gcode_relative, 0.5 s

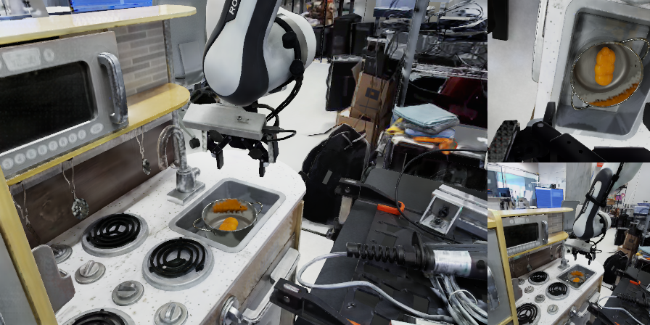R 578 -131 130, 4 -14 -99, 98 20 1, 84. Camera 238 412 488, 46 -75 -47, -85 -52 0

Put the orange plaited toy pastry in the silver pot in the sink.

M2
